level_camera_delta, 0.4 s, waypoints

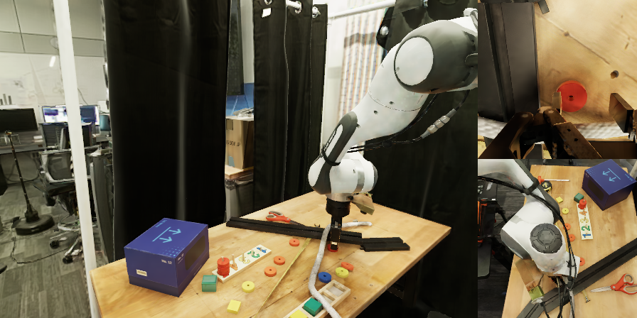R 313 504 801, 0 100 -1, -37 -1 -93, 50. Camera 537, -1 24 97, 100 2 0

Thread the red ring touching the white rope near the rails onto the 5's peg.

R503500504501541500501
